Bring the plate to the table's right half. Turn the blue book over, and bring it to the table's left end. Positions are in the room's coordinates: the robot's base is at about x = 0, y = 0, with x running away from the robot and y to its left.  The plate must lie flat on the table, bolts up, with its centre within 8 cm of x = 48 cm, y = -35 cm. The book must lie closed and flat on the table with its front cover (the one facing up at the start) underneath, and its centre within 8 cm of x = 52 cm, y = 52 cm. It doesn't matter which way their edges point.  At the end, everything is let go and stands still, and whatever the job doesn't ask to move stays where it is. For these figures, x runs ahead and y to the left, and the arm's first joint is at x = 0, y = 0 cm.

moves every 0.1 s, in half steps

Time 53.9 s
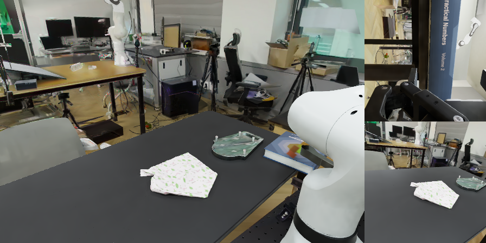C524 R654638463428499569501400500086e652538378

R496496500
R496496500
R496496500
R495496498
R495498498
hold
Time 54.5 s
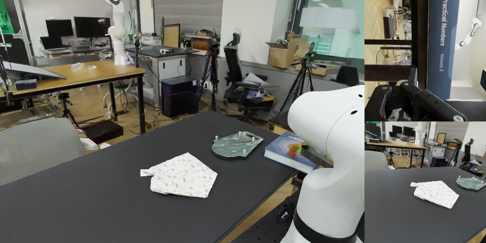C524 R654638463428500569500400500086e652537378

hold
hold
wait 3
R495500507
R488500515
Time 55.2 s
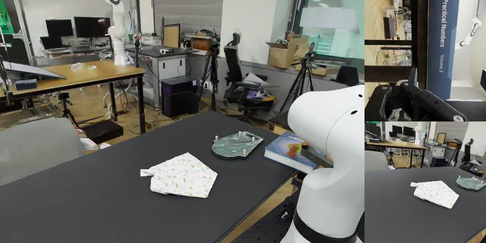C524 R653637463428500569501400500086e652536378

R468502533
R455502544
R457502543
R462500543
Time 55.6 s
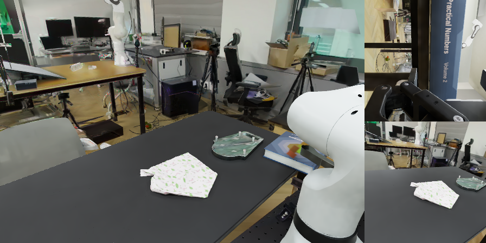C524 R647638468426500568501400501086e651536380

R470498538
R477498533504506498500
R481498528504506498500
R485498524504506498500
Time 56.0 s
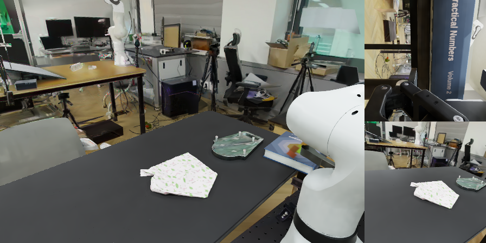C524 R642638472426500568501400501086e650535383

R490498519504506498500
R492498520502506499500
R492498520
R492498520
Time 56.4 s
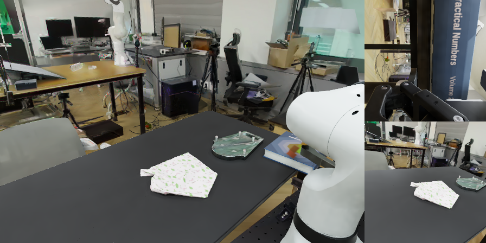C524 R640638474427500568501400501086e649535384

R492498520
R497498515504504498460
R499498512504504498460
R505498509504504498460
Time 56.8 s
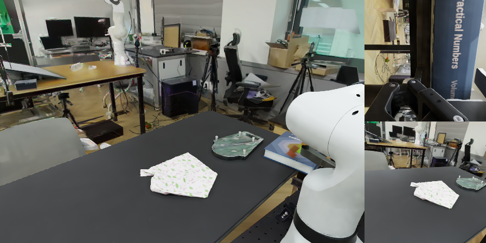C524 R639638475426500568500400501069e649534384

R505498509504506498460
R506498508504506498460
R506498508502506499460
R504494507503504501460
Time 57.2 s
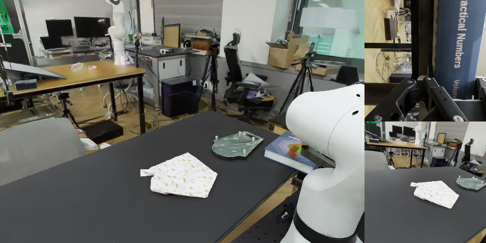C524 R639639475427501569500400501044e649534384

R504494507503502501460
R504494507503502501460
R504494507503502501460
R504494507
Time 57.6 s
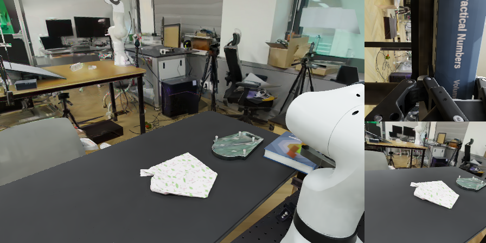C524 R639639475428501569500400501044e649534385

R504494507
R504494507
R504494507
R504494507
R504494507
R504494507
R504494507
R504494507
R504494507
R504494507
R504494507
R502488508501500497490
R502480508497500495490
R500460509491500487490
